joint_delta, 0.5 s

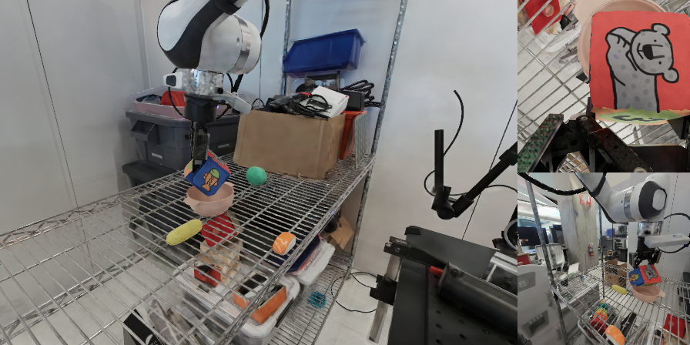R joints -2 64 -8 -56 14 125 -64, 807 -67 128, 10 7 -99, -78 63 -4, 68. Camera 354 333 345, 52 -77 -37, -82 -57 4

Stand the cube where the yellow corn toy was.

R377243687083681614155460
